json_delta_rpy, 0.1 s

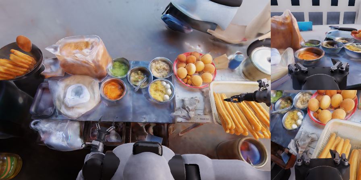R 423 -556 329, 30 34 -89, 40 -89 -21, 67. L 309 238 178, 96 -16 -24, -17 -99 0, 90. Camera 13 34 1264, 43 1 -90, 3 -100 0

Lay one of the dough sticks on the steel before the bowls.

{"right": {"position": {"x": -7.6, "y": -8.4, "z": -2.2}, "rotation": {"roll": -1.2, "pitch": 1.7, "yaw": -3.0}, "grip": 0.74}, "left": {"position": {"x": -0.1, "y": -0.4, "z": -0.1}}}
